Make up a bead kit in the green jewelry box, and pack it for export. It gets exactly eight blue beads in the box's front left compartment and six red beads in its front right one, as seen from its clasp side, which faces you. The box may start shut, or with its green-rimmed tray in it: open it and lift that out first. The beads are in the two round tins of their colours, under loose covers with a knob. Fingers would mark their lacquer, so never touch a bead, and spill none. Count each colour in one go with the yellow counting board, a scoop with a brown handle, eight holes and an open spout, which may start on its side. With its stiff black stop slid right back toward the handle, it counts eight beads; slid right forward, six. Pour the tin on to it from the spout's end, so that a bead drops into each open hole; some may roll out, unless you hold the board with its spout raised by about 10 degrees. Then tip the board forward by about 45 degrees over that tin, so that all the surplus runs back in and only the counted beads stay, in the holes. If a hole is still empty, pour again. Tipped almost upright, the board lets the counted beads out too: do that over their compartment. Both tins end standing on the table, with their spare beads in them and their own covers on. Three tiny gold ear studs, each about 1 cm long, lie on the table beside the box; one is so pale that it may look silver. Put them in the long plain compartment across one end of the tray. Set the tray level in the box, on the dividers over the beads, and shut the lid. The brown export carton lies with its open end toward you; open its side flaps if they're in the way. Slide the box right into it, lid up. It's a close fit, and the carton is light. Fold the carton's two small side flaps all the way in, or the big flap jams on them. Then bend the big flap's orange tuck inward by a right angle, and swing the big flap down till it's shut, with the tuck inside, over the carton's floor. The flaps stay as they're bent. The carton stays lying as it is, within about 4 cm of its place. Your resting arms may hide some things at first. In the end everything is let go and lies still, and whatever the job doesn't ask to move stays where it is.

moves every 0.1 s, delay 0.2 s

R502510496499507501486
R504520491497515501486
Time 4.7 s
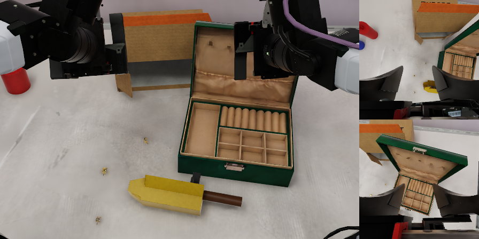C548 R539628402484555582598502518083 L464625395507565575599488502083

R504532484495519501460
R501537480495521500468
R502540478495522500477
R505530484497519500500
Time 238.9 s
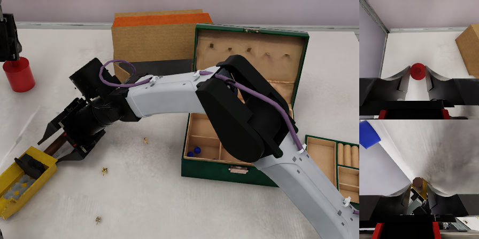C548 R433670380427567509560571463045 L402647441503540592600500497040

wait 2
R507497497500498498500
R514494494498497497500
R522483492498497497500
R530472491497497497500
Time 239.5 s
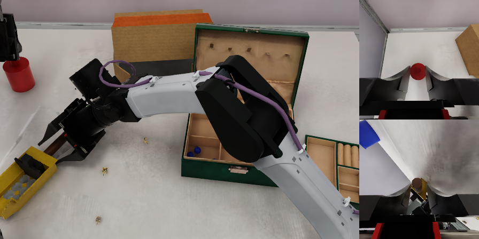C548 R433670380427568509561571464045 L402647441503540592600500497040

R535458496501500497500
R536445505505503498500
R542438513512505501500
R548437517518507503500
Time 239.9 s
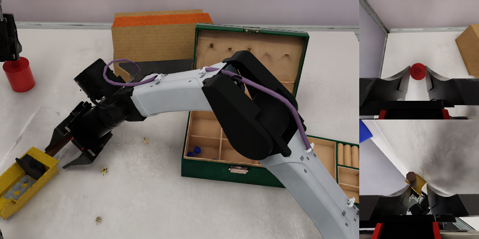C548 R439666377429571506565568465046 L402647441503540592600500497040

R554449515520508501496
R552456514520508501500
R549462514520507500500
R537472512516506500500
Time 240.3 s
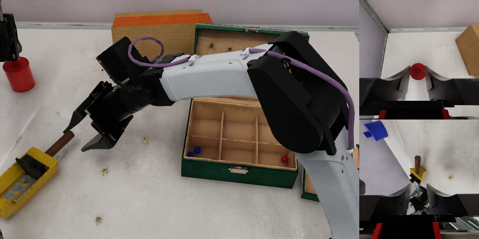C548 R452654378430569517564572471044 L402647441503540592600500497040

R539477511514506498500
R542478509514507498500
R551479506514507496500
R544478507512507497500
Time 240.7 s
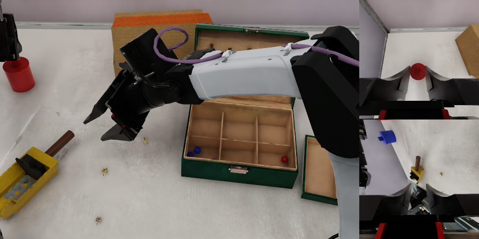C548 R463648378432567529564574480042 L402647441503540592600500497040

R543475509513507498495
R545480507513507496495
R554488503512507493500
R546489504510507494500
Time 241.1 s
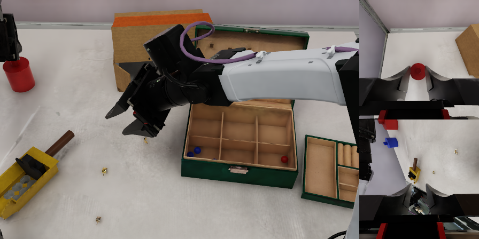C548 R475643378435566539566574485038 L402647441503540592600500497040

R547488504510507494500
R550492503510507492500
R558497500509507490500
R550497501508507491500
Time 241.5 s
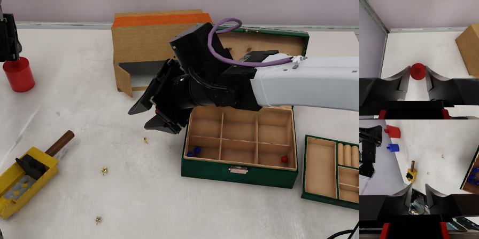C548 R486639378439563547568573490038 L402647441503540592600500497040

R550497500508507490494
R552500499508507489494
R559505497507508487500
R552505498506507488500
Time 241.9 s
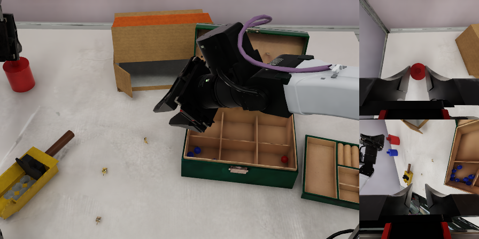C548 R496636377444562555571570493035 L402647441503540592600500497040

R552504498506507488500
R553507497505507487500
R560510496505508485500
R552510496504508487500
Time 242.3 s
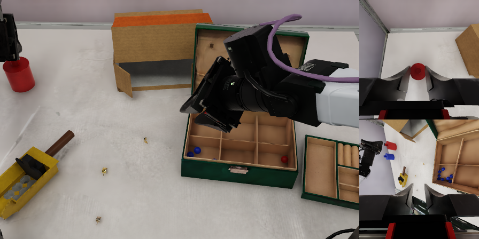C548 R508635377451561562576565496033 L402647441503540592600500497040

R552510495504507487495
R553513495503507486495
R560515494503508484500
R551513494502507486500
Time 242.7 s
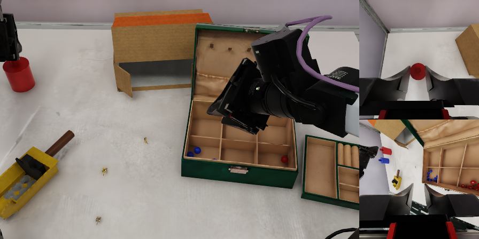C548 R521634376459561568581559496030 L402647441503540592600500497040

R550513493502506486500
R551516492501506485500
R558520491501507483500
R550518491500506485500
